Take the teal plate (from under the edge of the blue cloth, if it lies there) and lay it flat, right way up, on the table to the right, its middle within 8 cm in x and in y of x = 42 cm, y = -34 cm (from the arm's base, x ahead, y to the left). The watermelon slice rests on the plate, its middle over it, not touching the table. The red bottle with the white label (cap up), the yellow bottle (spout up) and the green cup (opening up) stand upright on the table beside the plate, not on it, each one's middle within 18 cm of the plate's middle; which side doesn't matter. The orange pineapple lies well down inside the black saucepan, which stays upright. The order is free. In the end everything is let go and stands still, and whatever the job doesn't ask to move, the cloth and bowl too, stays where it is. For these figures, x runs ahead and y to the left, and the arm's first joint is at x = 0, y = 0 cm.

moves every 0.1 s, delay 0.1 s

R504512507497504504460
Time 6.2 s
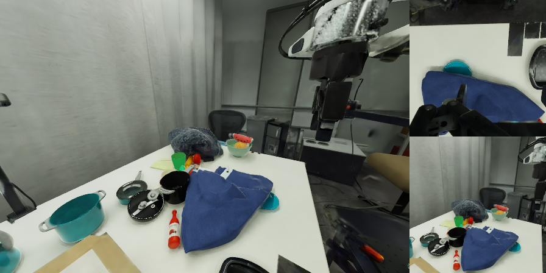C519 R563527319502600497446498416088e660441255

R508525514495508508460
R510530517494510510460
R513535520493511513460
R514537521492512514460
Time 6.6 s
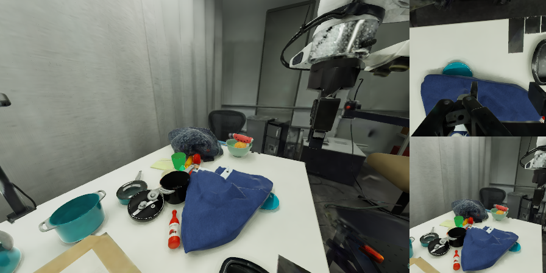C519 R565534324494599492439490421053e661441256

R512533518493511513469
R513534519493511514479
R512535520493511514489
R510532519493510513500
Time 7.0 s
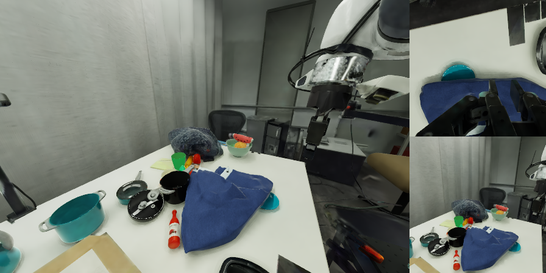C519 R569545329479597486432476431021e662441258

R511535521493511513500
R511536522493512514500
R511534521494510512500
R512536522493511512500
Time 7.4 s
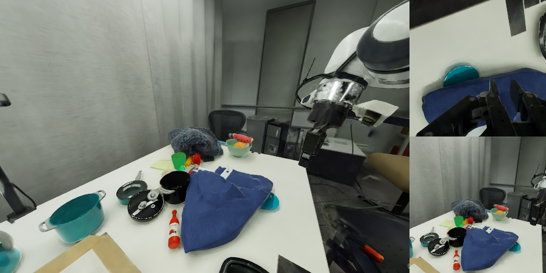C519 R574556336463591482428460443021e660440264

R510537522493511513500
R508534521494510512500
R510536523494510512500
R510538524494511512500
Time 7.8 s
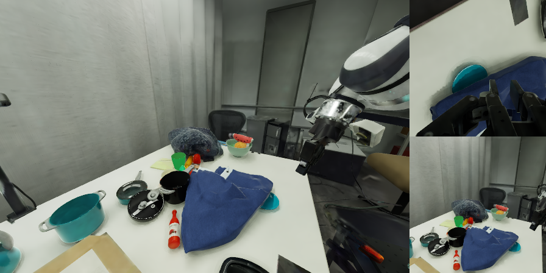C519 R576565340450585480428447454021e656439272

R510535524495510510500
R511537528495510510500
R511538531494511510500
R510535529494509509500
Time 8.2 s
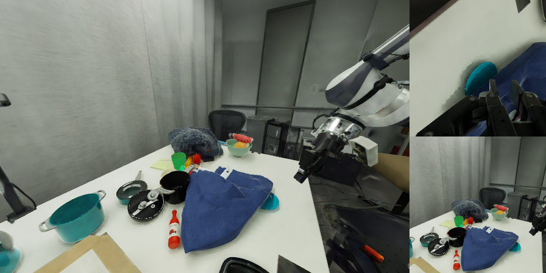C519 R580576345435574482432433470021e644439284

R506538529494509509500
R501538527495509509500
R498537523495508508500
R495533518496506507500
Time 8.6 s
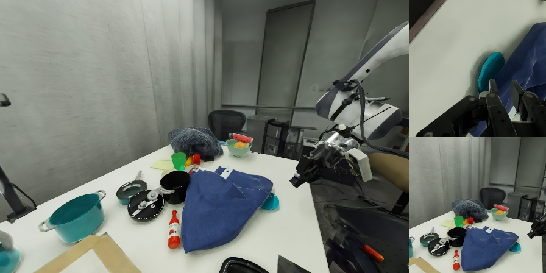C519 R580583350426566485437425482021e628442293

R493527514497505506500
R490520510497504505500
R489514508498504505500
R489510507498503505500
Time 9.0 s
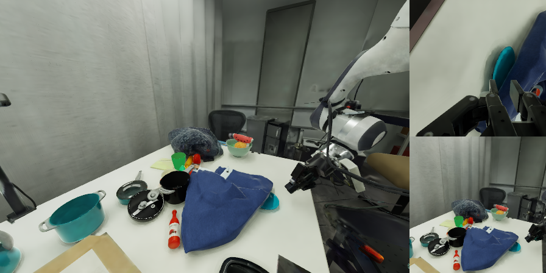C519 R578591352423562486439421488021e614447301

R490507507499503505500
R491506507499503506500
R491506507499503506500
R492506506500503505500
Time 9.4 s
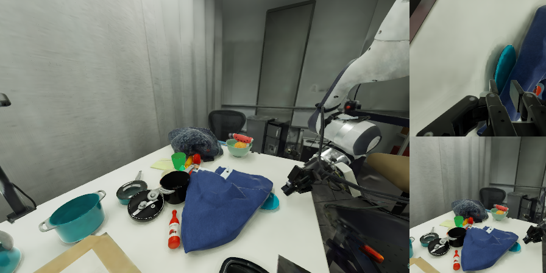C519 R576593352420558488442419492021e610450304

R494504506500502503500
R496502505
R496500505
R496498506501500503500
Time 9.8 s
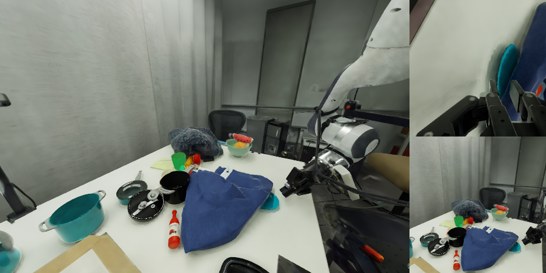C519 R575594352419558488442419493021e608452305

R496498505501501503500
R498499505
R499500503
hold
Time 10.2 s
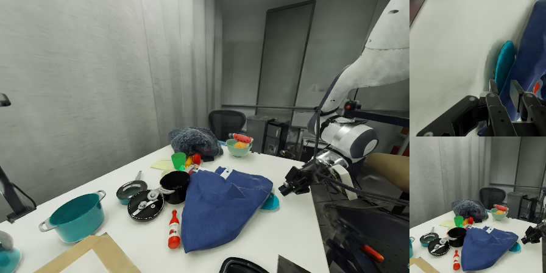C519 R574594354418556490444417493021e608452306

hold
hold
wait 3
R497503498500502500500
R493505496500503500500
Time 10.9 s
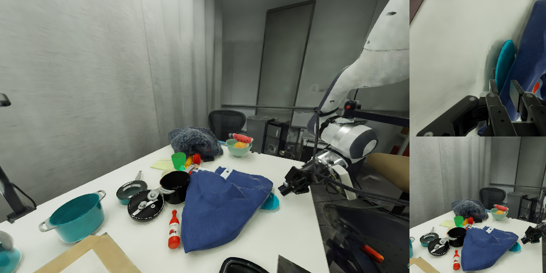C519 R573594354417555490445417494021e608453306

R490508493500505500500
R489510490500506499500
R490511490500504498500
R492510492500502497500
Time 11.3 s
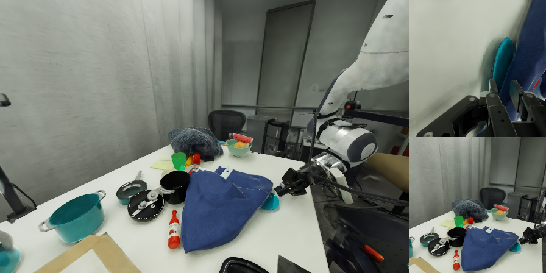C519 R570595353416554494446416496021e606453306

R495508494500501497500
R496508496
R496508496
R496508497500500497500
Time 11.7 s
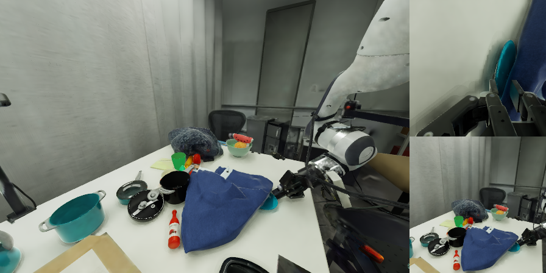C519 R567597352416554495446416497021e605454307

R497509497500499497500
R498510498501499497500
R499509499501500497500
R500507499501500497500
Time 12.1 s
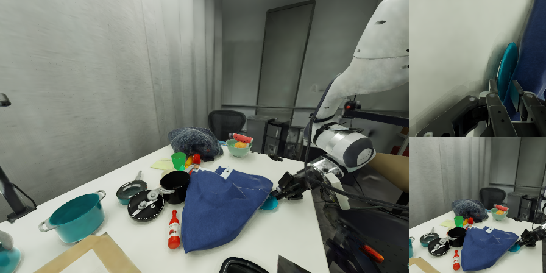C519 R566598352416554495446416497021e604455307

R500505499
R501505499
R501505499
R501505498500499497500
R501505498500499497500
R501505498
R501505498
R502505498
R502505498
R502505498
R502505498500500497478
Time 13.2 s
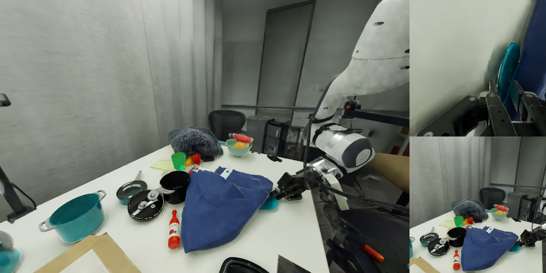C519 R566598352416554495446416496021e603455307

R502505498500500497478
R501504498500500498482
R500500499499500500493
R502500499499500500493
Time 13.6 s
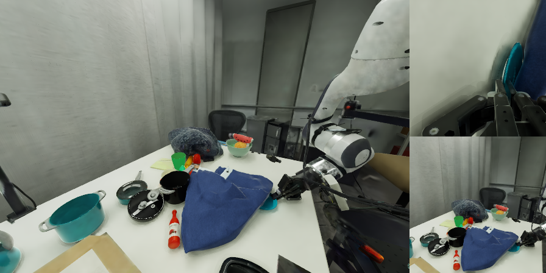C519 R566599352417556495444417496006e603455306

R502500499499500500493
R502500499
R502500499
R502500499
R502500499
R502495499
R502490499
R508488495
R514486491
R520486487
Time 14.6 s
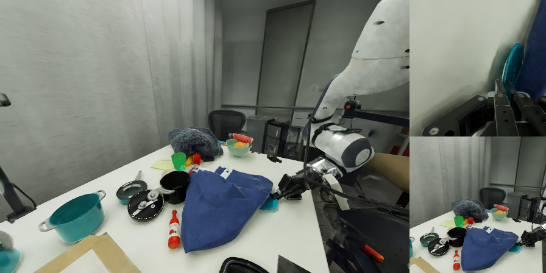C519 R567599352417556494444417496006e604455306

R523487484
R523489483
R524483482
R526477481
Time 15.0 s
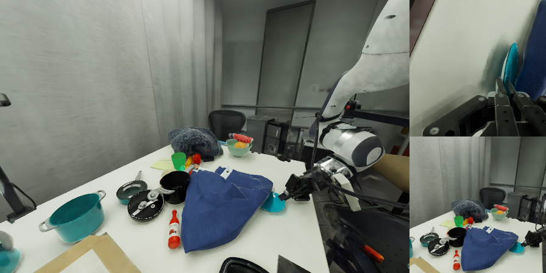C519 R573597348418556494444417498005e608452305

R520479485
R512482490
R504485493503500502496
R499487496503500503496
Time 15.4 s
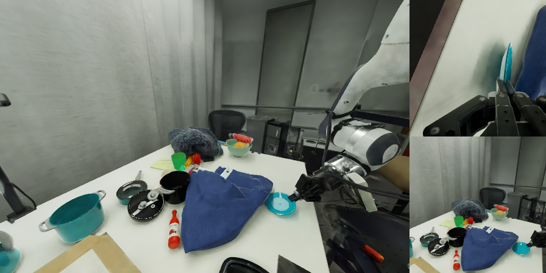C519 R579595345419558494442419499004e612449303

R498487498503500503496
R497487499502500503496
R498488499502500503496
R499490500
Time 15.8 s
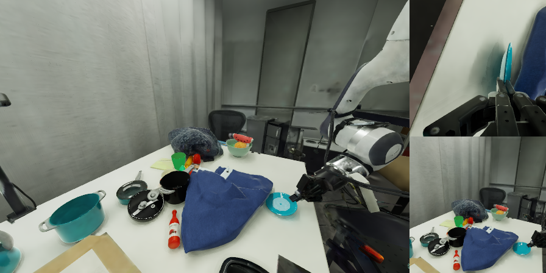C519 R578594344418557494443418497004e615448302

R500494500
R501497501
hold
R501502500
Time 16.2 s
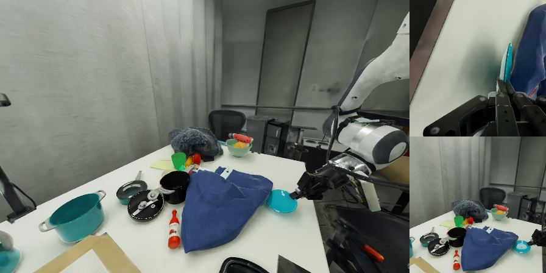C519 R578591344417555495445417497004e617446301

R500503500
R500503500
R500503500
R500503500
R500503500
R500503500
R500503500
R500503500
R500502500
hold
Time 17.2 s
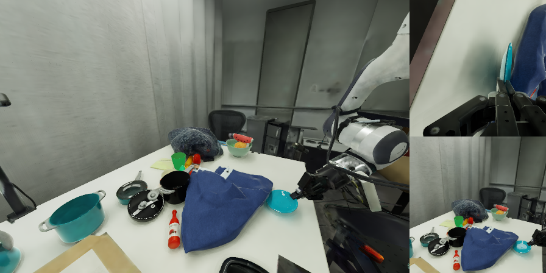C519 R578592344417556495444417497004e617446301

hold
R498500501
R498500501
R489481508500496500496
R480462514500493500496
R472444521500491500496
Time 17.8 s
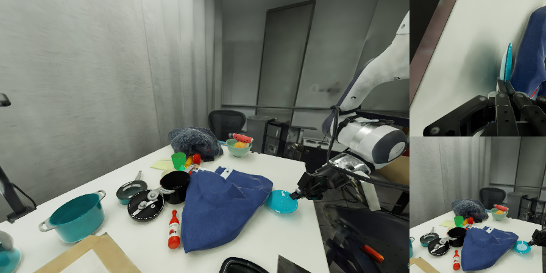C519 R577590345418557491444418494004e619445299

R468429525500491501496
R468422526500492502496
R470421524499493502496
R472424525499492502496
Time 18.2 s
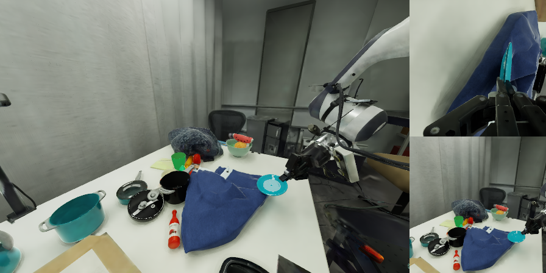C519 R567572353420557481445418486004e628441293

R474428526499492501496
R483443531498491501496
R491458535497491501496
R500472537497491500496
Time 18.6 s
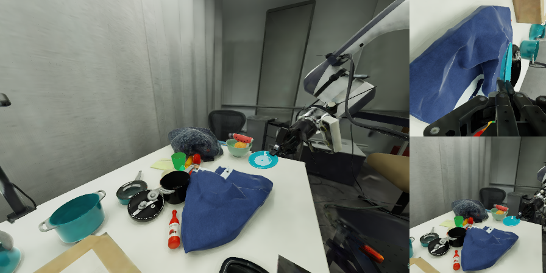C519 R561553362421556474448417479004e633440290

R511490542497492498496
R519502545497492497496
R522509546497491497496
R526518542498490498496
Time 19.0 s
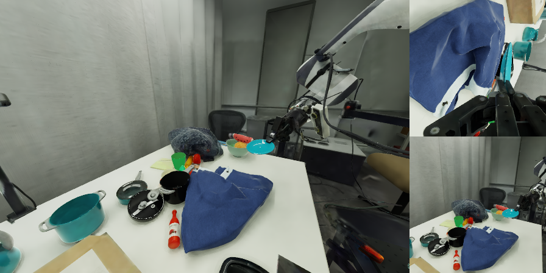C519 R564549373423556468450417476004e625443297

R529524539498490498496
R530528536498490499496
R530531531498490500496
R530533527498490500496
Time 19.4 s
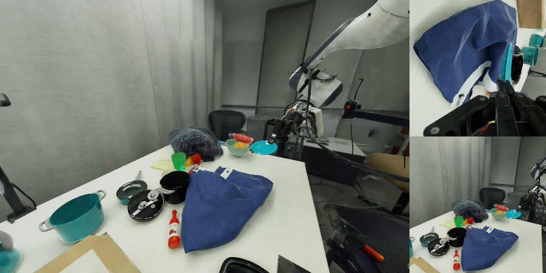C519 R573556383427557462450418473004e615452310

R529533524499490501496
R530533522499490501496
R530532521499490501496
R531531521498490501496
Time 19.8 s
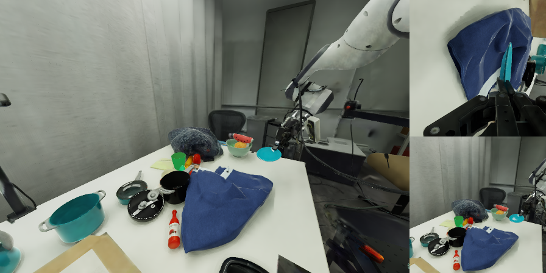C519 R584569390431557455452418468004e612464323

R531530521498490501496
R531530521499490501496
R531530521499490501496
R529532519499490501496
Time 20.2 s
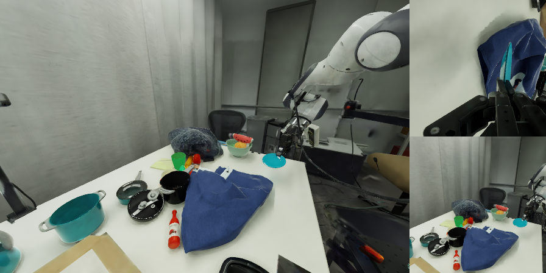C519 R592578394435558450454418465004e613473332

R525532517498490502496
R521530515498491502496
R516523512498492502496
R510519509499494502496
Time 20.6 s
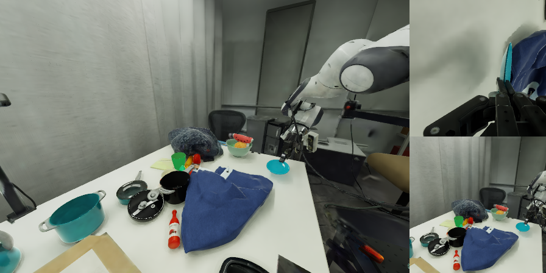C519 R599589398439557445457418462004e615484340

R505514507499496502496
R502509505499497501496
R501506504
R501504504
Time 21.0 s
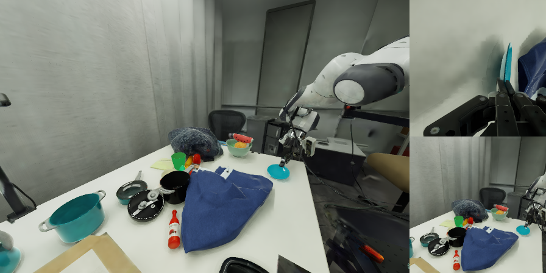C519 R599595398441557443458418462004e616490343

R501504504
R502501504
R502503504
R502505503
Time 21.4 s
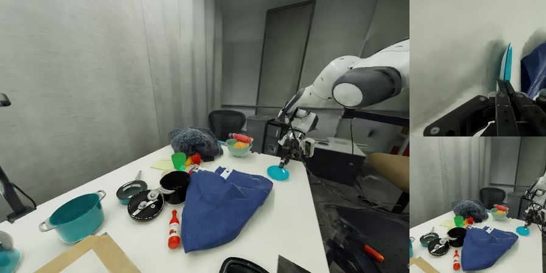C519 R599596398441556443458417462004e616491343

R502507503
R502508503
R502508503
R502508503
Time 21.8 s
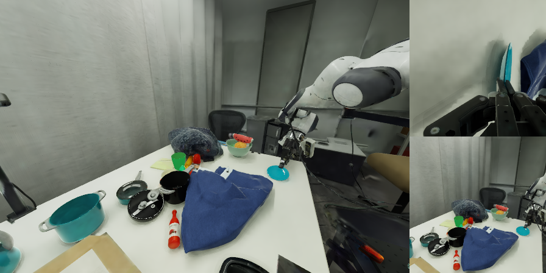C519 R599596398440556442459417462004e616491343

R502508503
R502508503
R502508503501500501518
R502508503501500501518
R502507503501500501516
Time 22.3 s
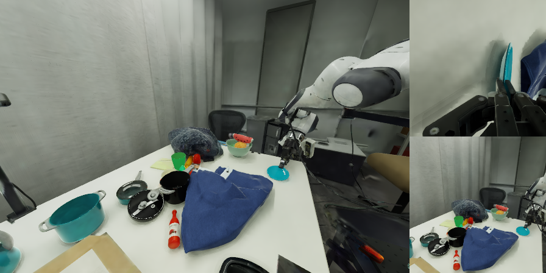C519 R600597398441556442459417462015e617492344

R501502504501500501506
R500497505
R500497504
R500497502
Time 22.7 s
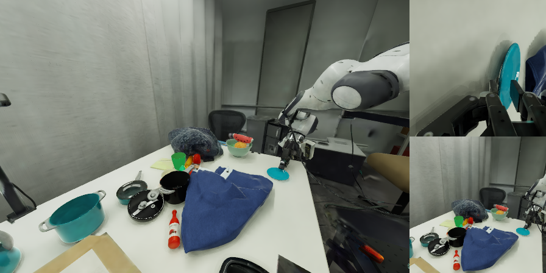C519 R600598399440556443459417461021e617493344

R499497501
R499498500
R499498500
R500498499
R500498499
hold
R500498499
R500498499
R500498499
R500498499
R500498499
R499498499
R499498499
R499498499
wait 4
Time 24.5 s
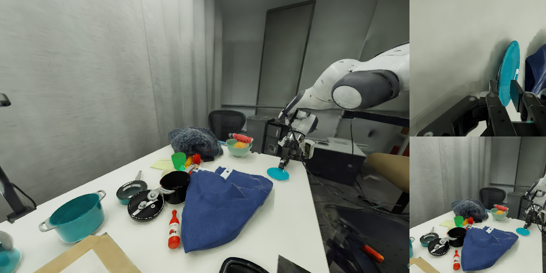C519 R600598399440556443460417461021e618493344

hold
hold
hold
hold
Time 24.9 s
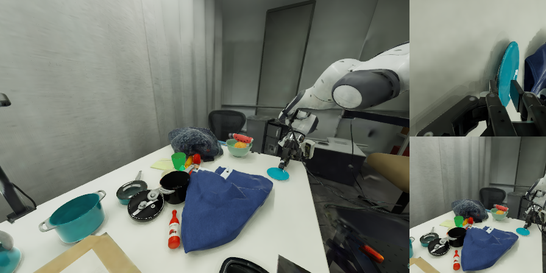C519 R600598399440556443460417461021e618492344

hold
R503490516502500497500
R506480531505499495500
R497475540509499492500
R488474544512499490500
R480476541513498488500
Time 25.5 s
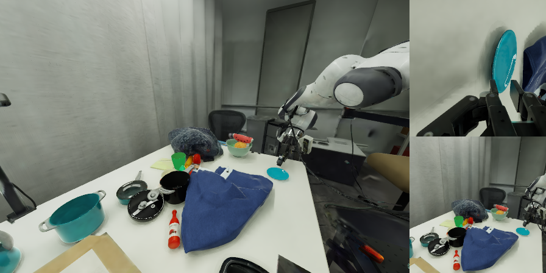C519 R599591408442562448457422455021e618490343

R483486528509498490500
R477482530511497487540
R474478536515498485540
R470468543518498482540
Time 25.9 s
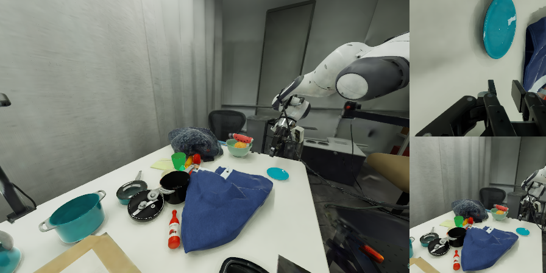C519 R591585417449574455450432445035e614485340

R466458545520497481540
R464452545521497481533
R465452546521498481523
R466454546521498481513
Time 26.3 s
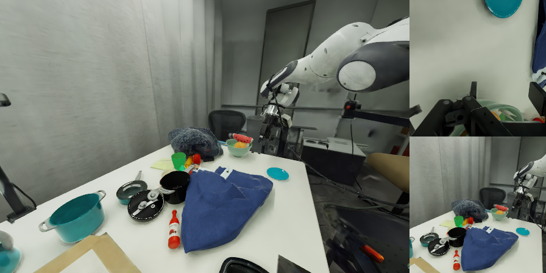C519 R578568432465590475441458431076e606480334

R467456547521498481500
R471467543520498482500
R476478537517498484500
R481489531515498485500
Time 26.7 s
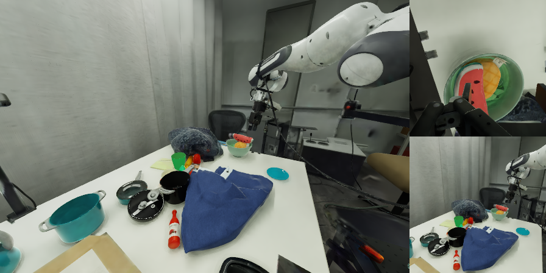C519 R569556442479597493438481424078e602479330

R489498524510499488500
R494511519509499489500
R497519516508499490500
R497522514508499490500
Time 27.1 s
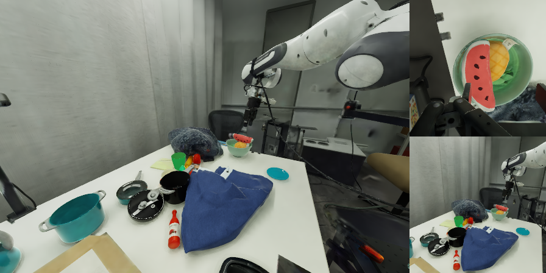C519 R567555447485599500438491422078e599479329

R497522510507499491500
R497520508506499492500
R498517507505499492500
R499515507505500493500
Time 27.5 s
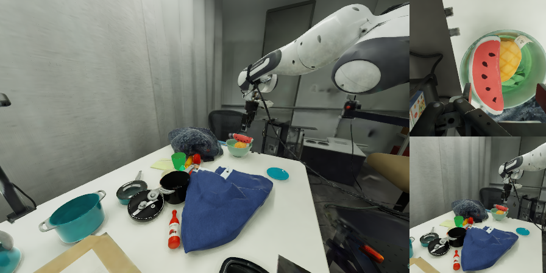C519 R565560449490599506438498421078e596481328

R499514507505500493500
R499513505505500493500
R499510504503500494500
R499508503502500495500
